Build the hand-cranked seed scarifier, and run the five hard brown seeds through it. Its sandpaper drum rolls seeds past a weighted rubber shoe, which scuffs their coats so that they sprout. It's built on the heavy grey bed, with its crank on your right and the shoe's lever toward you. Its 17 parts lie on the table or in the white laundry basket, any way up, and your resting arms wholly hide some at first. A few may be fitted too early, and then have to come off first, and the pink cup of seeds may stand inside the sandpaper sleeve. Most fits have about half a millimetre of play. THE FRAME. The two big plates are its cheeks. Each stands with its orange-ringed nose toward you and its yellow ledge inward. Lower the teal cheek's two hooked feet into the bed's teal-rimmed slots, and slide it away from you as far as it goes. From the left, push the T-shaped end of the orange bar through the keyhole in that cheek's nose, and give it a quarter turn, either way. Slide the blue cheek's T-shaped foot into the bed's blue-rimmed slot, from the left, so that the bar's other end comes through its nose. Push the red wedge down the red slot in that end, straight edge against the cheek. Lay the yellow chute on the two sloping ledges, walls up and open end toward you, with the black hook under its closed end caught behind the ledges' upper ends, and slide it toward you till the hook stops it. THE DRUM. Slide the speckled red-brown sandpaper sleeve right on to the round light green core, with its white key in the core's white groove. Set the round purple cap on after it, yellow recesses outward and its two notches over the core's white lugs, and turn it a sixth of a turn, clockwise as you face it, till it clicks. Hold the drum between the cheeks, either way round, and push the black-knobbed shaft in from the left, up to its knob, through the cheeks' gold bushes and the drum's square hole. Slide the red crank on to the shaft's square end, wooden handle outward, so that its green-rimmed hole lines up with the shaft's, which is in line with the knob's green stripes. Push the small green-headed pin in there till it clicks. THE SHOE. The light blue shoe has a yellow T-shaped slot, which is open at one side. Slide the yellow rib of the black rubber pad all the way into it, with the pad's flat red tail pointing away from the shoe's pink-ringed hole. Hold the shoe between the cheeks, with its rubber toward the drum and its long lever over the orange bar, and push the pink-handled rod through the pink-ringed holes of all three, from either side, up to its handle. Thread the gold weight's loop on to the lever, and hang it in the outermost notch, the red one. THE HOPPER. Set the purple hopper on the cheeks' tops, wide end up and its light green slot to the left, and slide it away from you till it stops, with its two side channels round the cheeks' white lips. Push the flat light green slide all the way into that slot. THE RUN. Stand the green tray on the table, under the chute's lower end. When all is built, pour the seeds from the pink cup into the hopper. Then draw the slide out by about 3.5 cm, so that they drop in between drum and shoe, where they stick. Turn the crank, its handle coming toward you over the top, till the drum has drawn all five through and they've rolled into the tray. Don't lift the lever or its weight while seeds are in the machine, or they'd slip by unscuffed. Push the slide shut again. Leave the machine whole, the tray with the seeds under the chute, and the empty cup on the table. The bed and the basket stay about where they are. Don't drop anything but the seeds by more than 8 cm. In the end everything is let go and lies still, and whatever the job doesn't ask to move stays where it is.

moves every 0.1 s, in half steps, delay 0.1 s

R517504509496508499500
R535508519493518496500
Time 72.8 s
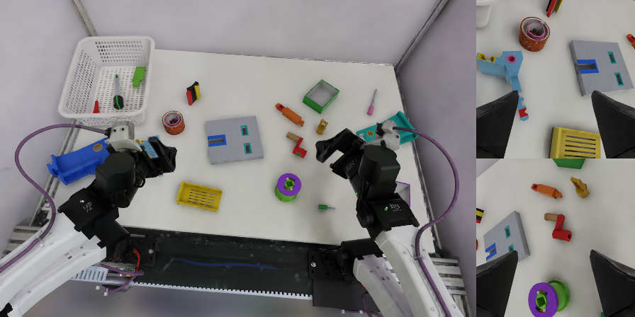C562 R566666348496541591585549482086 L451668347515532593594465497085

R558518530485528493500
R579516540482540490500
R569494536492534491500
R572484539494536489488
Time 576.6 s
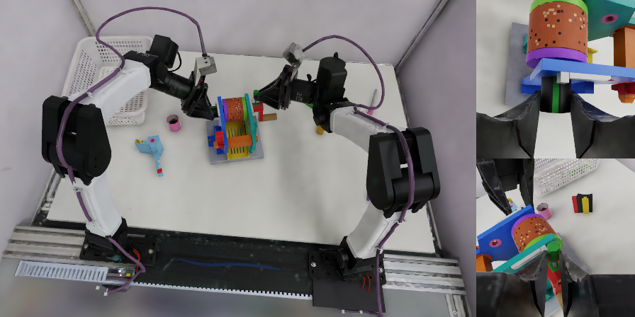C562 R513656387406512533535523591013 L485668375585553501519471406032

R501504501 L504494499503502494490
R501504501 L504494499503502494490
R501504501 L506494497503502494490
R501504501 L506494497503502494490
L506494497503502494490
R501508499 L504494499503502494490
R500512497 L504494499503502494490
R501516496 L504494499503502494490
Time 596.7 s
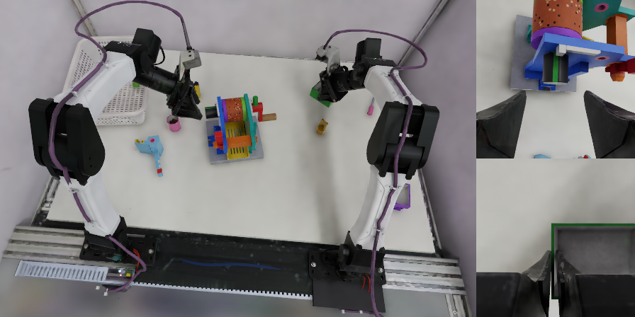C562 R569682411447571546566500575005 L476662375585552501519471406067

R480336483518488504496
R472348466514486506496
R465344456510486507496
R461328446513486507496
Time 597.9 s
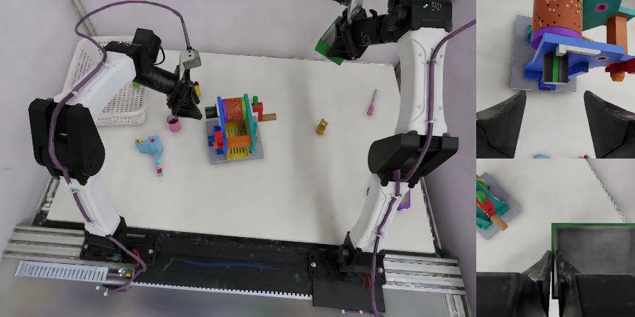C562 R554626396435559548554492584005 L476662375585552501519471406067

R443466388479482510496
R449490396472484508496
R450512401465484507496
R451522405463486505496
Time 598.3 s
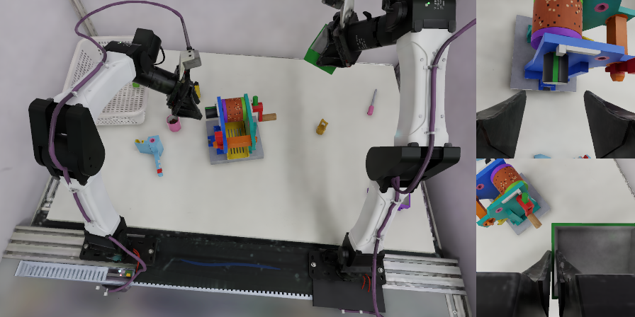C562 R546625383431562536547502588005 L476662375585552501519471406067

R451532402460486505496
R454532402460486505496
R463526411463490505496
R465528413463490505496
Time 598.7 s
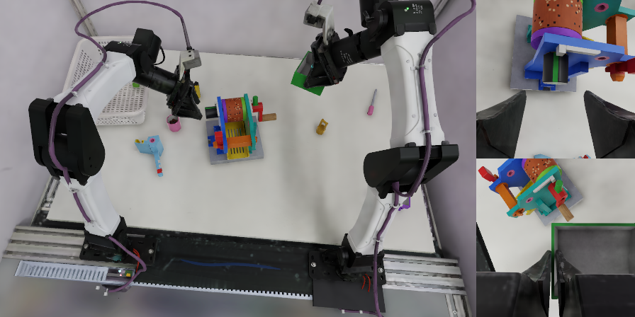C562 R539633372429568519541518589005 L476662375585552501519471406067

R467534412462492504496
R470534415462492504496
R471534411462492501496
R474534411462492501496
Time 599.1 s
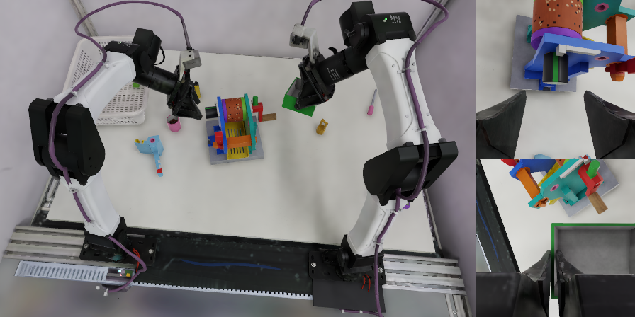C562 R535642362430571503537533587005 L476662375585552501519471406067

R477534411462492501496
R478534409463492500496
R480534408465492498496
R480536405465492498496
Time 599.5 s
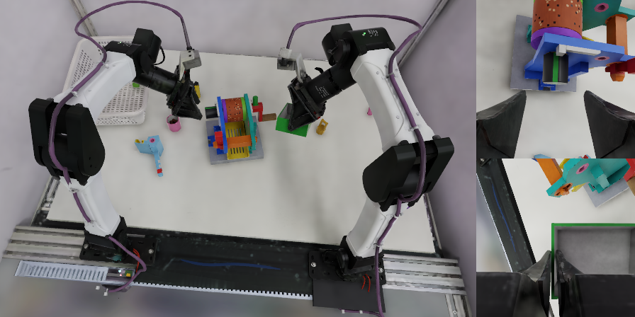C562 R532652351432572487534547581005 L476662375585552501519471406067

R484520426475494500496
R486520432477494500496
R488524431479494498496
R487536415475492497496
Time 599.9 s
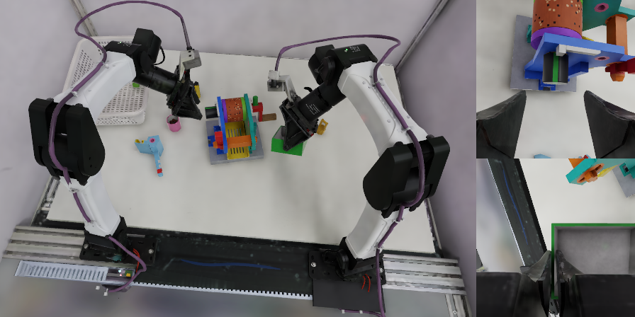C562 R530659342435572476532554578005 L476662375585552501519471406067

R488522428477494497496
R489524432482492498496
R492530435486490497496
R495532432486490497496
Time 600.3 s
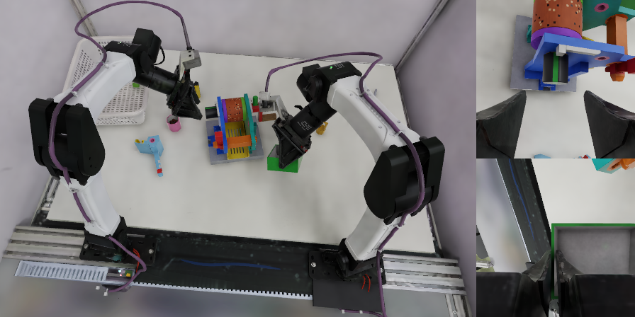C562 R528667333439572467529559575005 L476662375585552501519471406067

R489538432492486497496
R488544439499484499496
R492532455500490500496
R489538463508486503496
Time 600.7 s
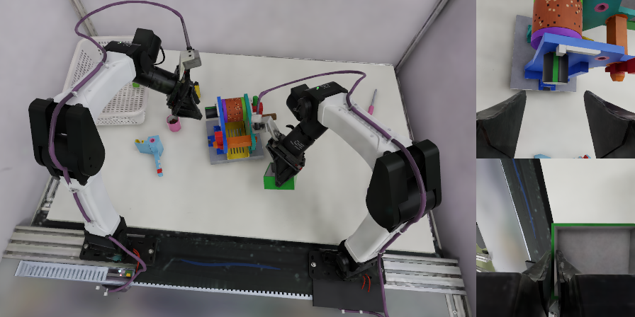C562 R525675323443571460523561576005 L476662375585552501519471406067

R485548473518484504496
R480552480527480507496
R475550488531478509496
R474536505532482510496
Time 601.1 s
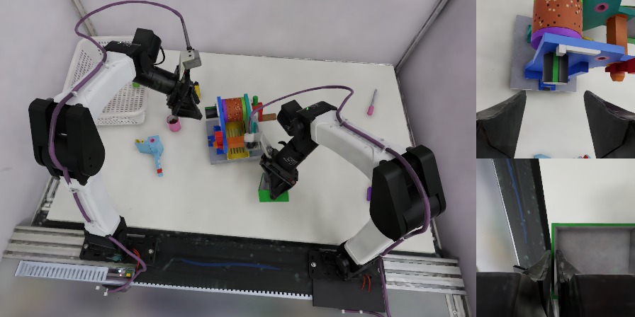C562 R522683319444573461514554583005 L476662375585552501519471406067

R479528513531486512496
R482520513528488509496
R484516510525488509496
R483514511525488509496
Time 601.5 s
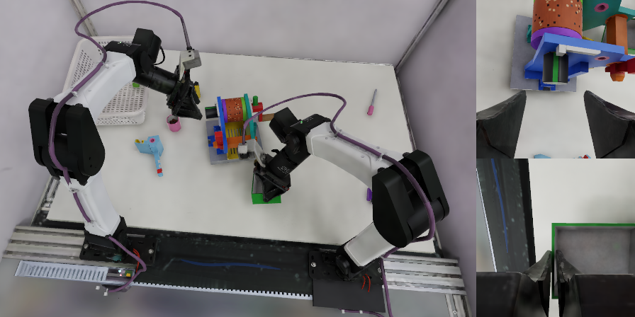C562 R518688321442575468506543590005 L476662375585552501519471406067

R484512510524488507496
R484510510524488507496
R483508511524488507496
R483506511525490509496
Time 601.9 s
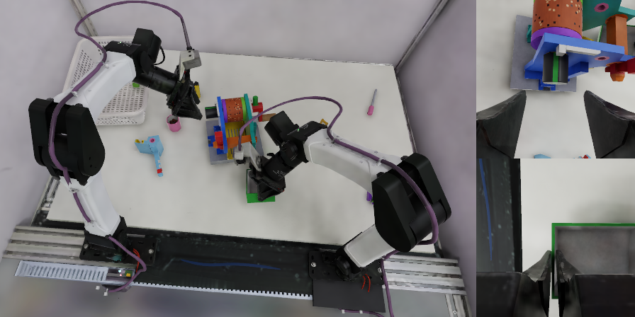C562 R514690322440575473499533594005 L476662375585552501519471406067

R482506513525490509496
R480504511524490510496
R479502513524490510496
R477502514527490510496
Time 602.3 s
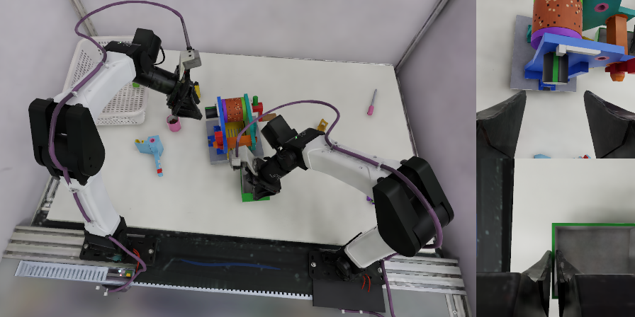C562 R511691323437574477493524597005 L476662375585552501519471406067

R476502513528490512496
R472502514530488513496
R469500517532488516496
R473508518528490512496
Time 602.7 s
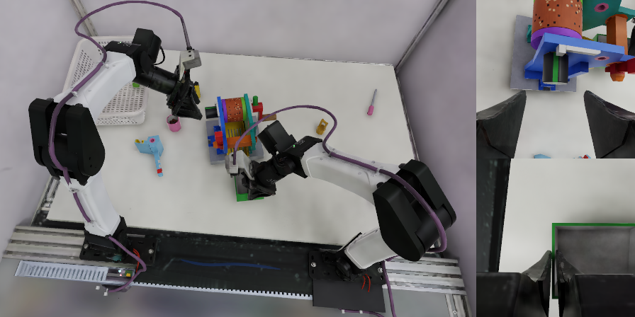C562 R507693324433572482486512598005 L476662375585552501519471406067

R481514515523494509496
R487514515518496507496
R491514514513498504496
R494514511510498502496
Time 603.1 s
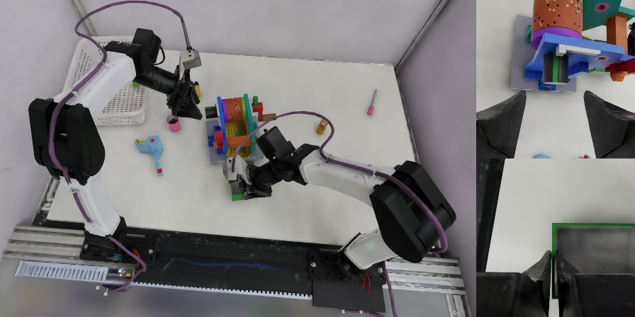C562 R504695325430570485484504599005 L476662375585552501519471406067

R497516508508498500496
R500524506
R503530503
R503526503
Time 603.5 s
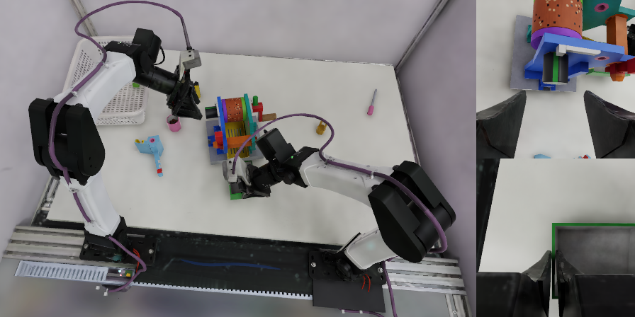C562 R504696325429569487483501599005 L476662375585552501519471406067

R503518503
R503512503
R503510503
R504510501
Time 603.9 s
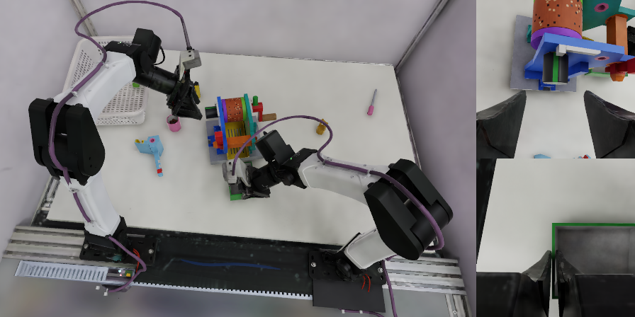C562 R503697326429569487483501599005 L476662375585552501519471406067

R504512501
R504510501
R504508501
R503504500
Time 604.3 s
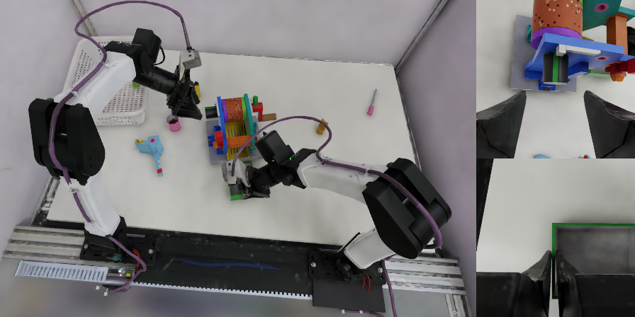C562 R504698326430571487483500598005 L476662375585552501519471406067

hold
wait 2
R501502504
R500502511
R500502517501502501496
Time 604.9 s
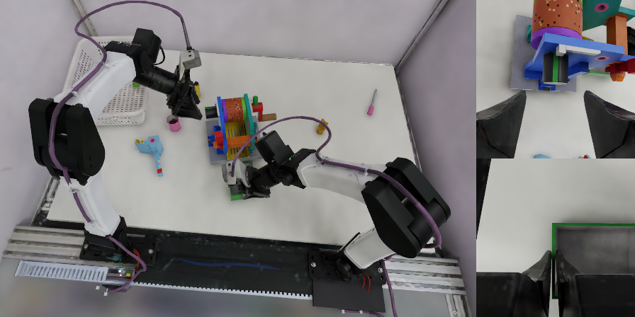C562 R504699326431571487482500598005 L476662375585552501519471406067

R498500516
R496496521
R496496527503502503496
R496496527
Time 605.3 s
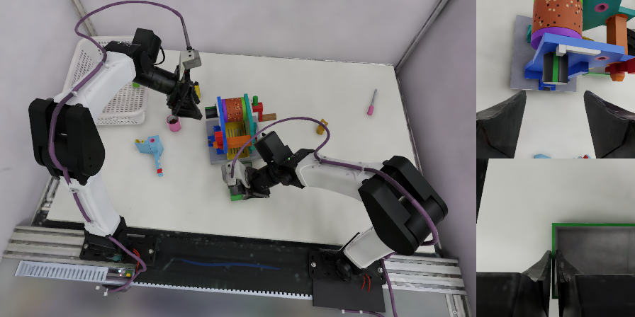C562 R504700326431571487481500598005 L476662375585552501519471406067

R497494523
R497494517
R497492514
R497492514
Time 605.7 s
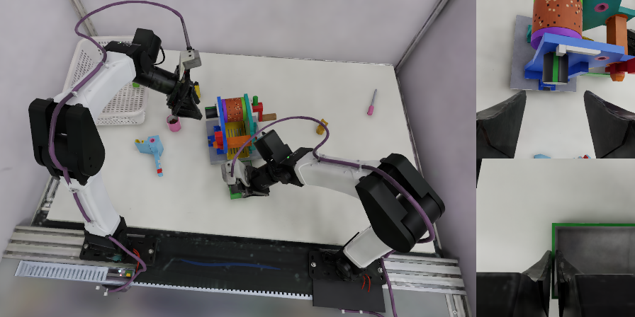C562 R503700328431571488481498598005 L476662375585552501519471406067

R498492513
R499492507
R497492503
R496494499
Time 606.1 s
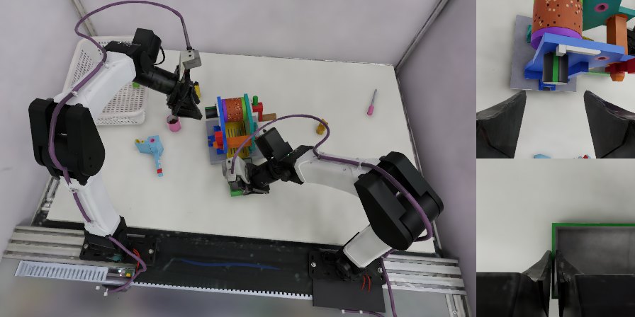C562 R504700330430571489482498598005 L476662375585552501519471406067

R497496497
R499498496
R499498496
R499498496
R499498496
R499498496
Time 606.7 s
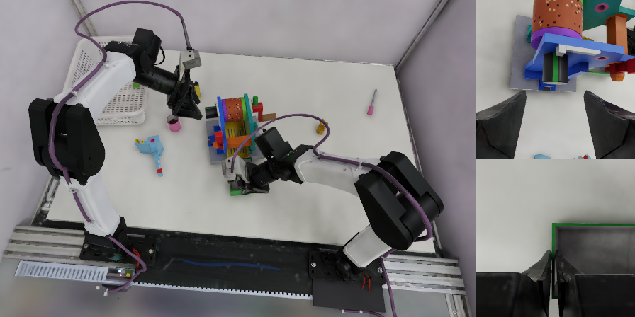C562 R503700330430571489483498598005 L476662375585552501519471406067

R499498496
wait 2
R499500501
R497500506501498499496
R497504508
R497508511
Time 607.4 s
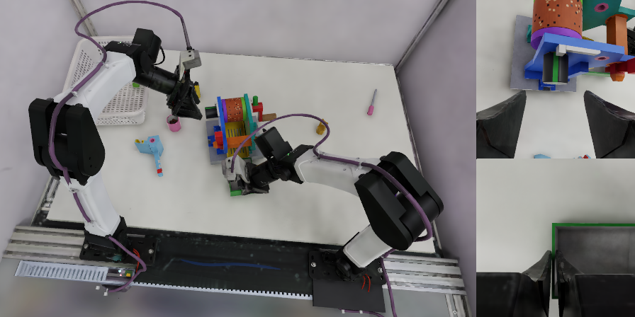C562 R503699330430571489483499598005 L476662375585552501519471406067

R498510510
R501510507
R500506508
R500506508
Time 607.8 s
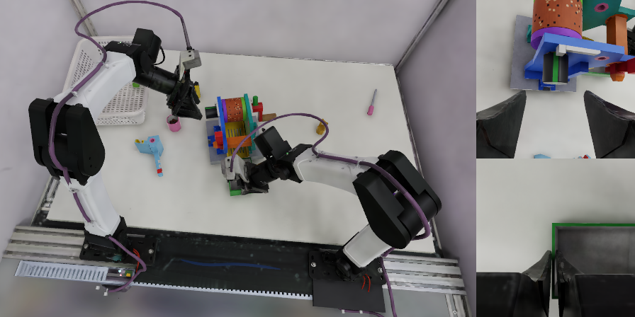C562 R503700330431571488483499598005 L476662375585552501519471406067

R500506508501500499536
R500506508501500499536
R501506507501500499530
R503506503
R503506503
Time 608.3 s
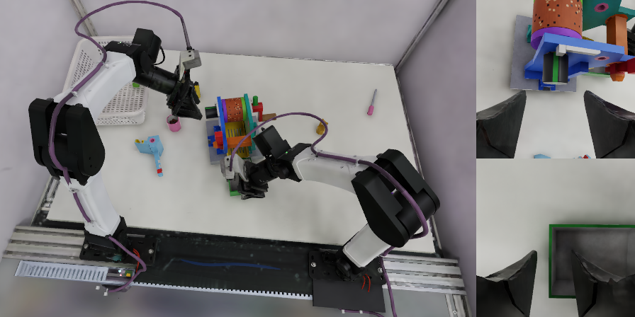C562 R503700331431571488483499598040 L476662375585552501519471406067

R501504501
hold
R510492502
R517484503
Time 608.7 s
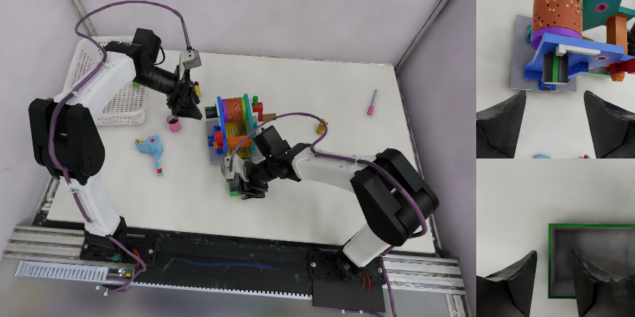C562 R503700331431571488482499598040 L476662375585552501519471406067

R531470503
R541456502
R547440499
R548436498
